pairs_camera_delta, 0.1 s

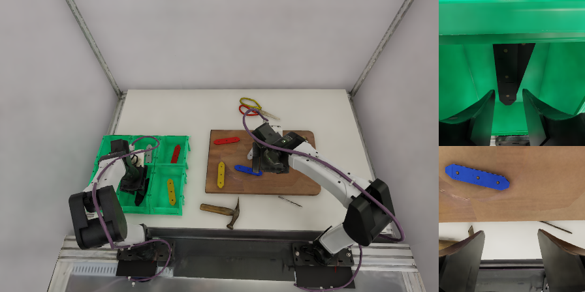R 171 83 922, 3 14 99, 100 3 -4, 70. L -313 173 1001, 4 37 93, 100 2 -5, 36. Camera 975, -3 -52 -85

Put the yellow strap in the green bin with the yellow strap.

R: position x=+33 y=-3 z=+1 rotation rx=+2.2 ry=+0.8 rz=-1.6 grip=+1 | L: position x=-1 y=-17 z=-28 rotation rx=-0.2 ry=-0.1 rz=+0.0 grip=+1
